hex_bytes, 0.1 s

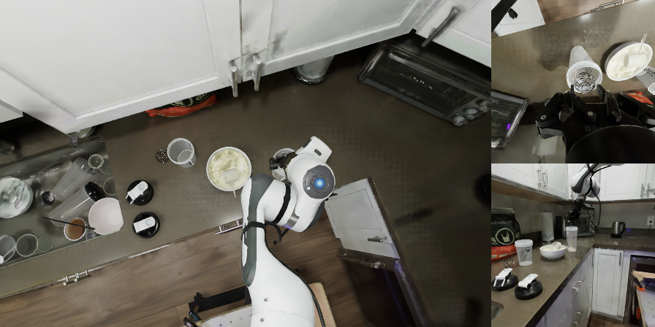R 136 943 220, -5 93 37, -99 -1 -12, 58. Camera 1151, 0 98 21, 100 0 0

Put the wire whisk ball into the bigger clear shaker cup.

8038047FF800800800000
